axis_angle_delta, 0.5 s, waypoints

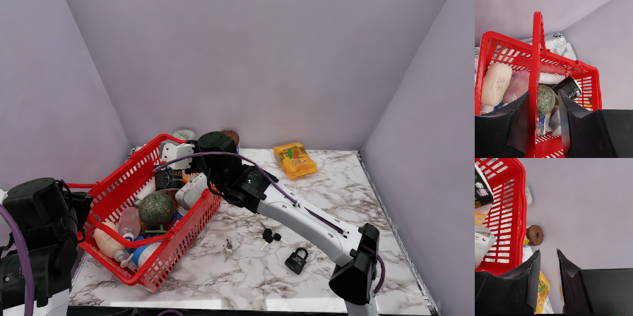R 404 133 375, 80 56 -22, 41 -24 88, 23. L 220 407 362, 71 59 -39, 66 -38 65, 33. Camera -79 30 826, 70 1 -72, 2 -100 1

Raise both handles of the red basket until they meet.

right position: 3.6 -2.3 -4.2; rotation: 0.46 0.89 0.01 28.6; gripper: 2.6
left position: 0.0 0.0 0.0; gripper: 3.2
